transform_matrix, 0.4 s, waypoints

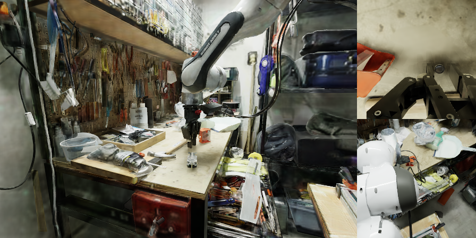R 584 -165 20, 1 0 -100, 6 100 0, 30. Camera 297 484 252, 47 -87 -17, -88 -47 -1
matrix: -0.998 0.059 0.007 0.584 0.059 0.998 -0.005 -0.165 -0.007 -0.005 -1.000 0.020; gripper: 0.030

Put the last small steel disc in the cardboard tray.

matrix: -0.998 0.059 0.004 0.583 0.059 0.998 -0.006 -0.165 -0.004 -0.005 -1.000 0.012
